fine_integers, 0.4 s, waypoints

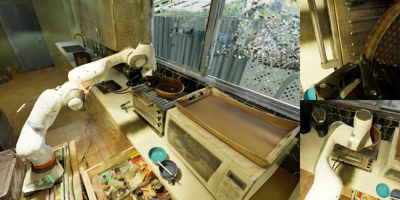R 774 24 332, 24 10 -97, 97 1 24, 11. Camera 301 -810 822, 40 76 -52, 89 -46 0
77435,2403,33191,21079,21561,3603,1050

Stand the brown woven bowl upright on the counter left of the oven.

74674,2333,37148,21219,21578,3435,2
